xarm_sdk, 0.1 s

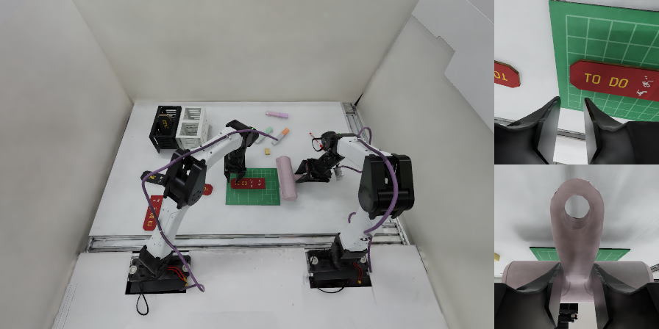R 306 -215 56, -2 34 -94, -100 -2 1, 29. L 315 54 47, -1 17 -99, -2 -99 -17, 25. Camera -110 19 852, 52 -3 -85, -4 -100 0
right.set_servo_cartesian([305.5, -214.5, 56.2, 179.4, 19.7, -89.1])
right.set_gripper_position(283)
left.set_servo_cartesian([315.0, 54.4, 47.5, -170.1, 1.0, -0.9])
left.set_gripper_position(238)

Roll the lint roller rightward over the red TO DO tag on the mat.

right.set_servo_cartesian([307.8, -182.1, 57.4, 179.3, 19.8, -89.5])
right.set_gripper_position(0)
left.set_servo_cartesian([316.3, 62.9, 58.6, -171.2, -4.9, 33.2])
left.set_gripper_position(233)
